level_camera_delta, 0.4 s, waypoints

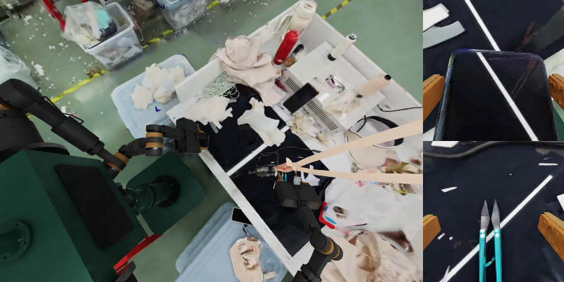R 351 734 -1, 7 71 70, 100 0 -10, 72. L -43 720 167, 51 86 6, 13 0 -99, 72. Camera 1228, 0 98 22, 100 0 0

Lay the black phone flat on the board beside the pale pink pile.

R500500500500500500499 L641513496508469485459
